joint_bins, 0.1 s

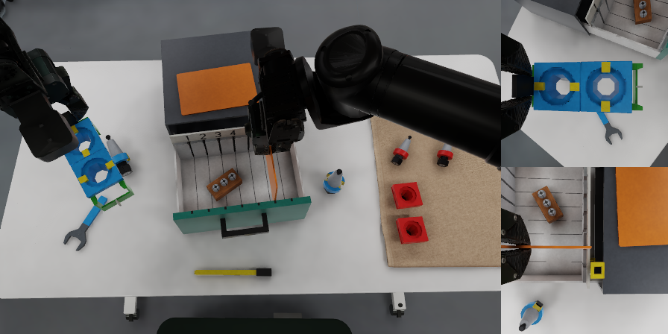R joints -94 -23 99 -80 -162 38 -71, 491 -35 181, 13 2 -99, 13 -99 0, 3. L joints -115 59 -113 -95 -6 -22 -78, 507 311 273, 17 11 -98, -53 85 0, 26. Camera 174 -3 850, 39 1 -92, 0 -100 -1

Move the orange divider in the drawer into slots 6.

128 128 128 128 128 128 128 0 128 128 128 128 128 128 128 0
